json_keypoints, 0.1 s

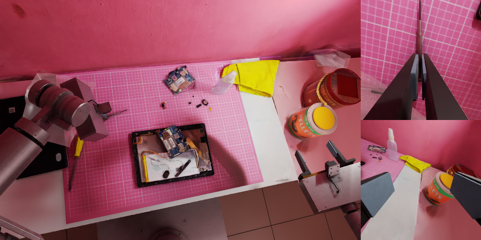R 306 -410 156, 92 -2 -38, 11 -94 31, 82. L 520 162 19, 6 -23 -97, -97 -24 0, 4. Camera 317 78 743, 21 -21 -95, -18 -97 17
{"right": {"points": [194.9, -408.2, 201.5, 300.0, -362.2, 139.6, 311.5, -458.3, 171.7]}, "left": {"points": [513.4, 189.8, 135.8, 508.6, 158.8, 19.4, 531.9, 164.5, 19.4]}}

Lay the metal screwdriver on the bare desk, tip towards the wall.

{"left": {"points": [513.6, 189.5, 148.9, 510.6, 160.0, 32.2, 530.1, 164.8, 32.2]}}
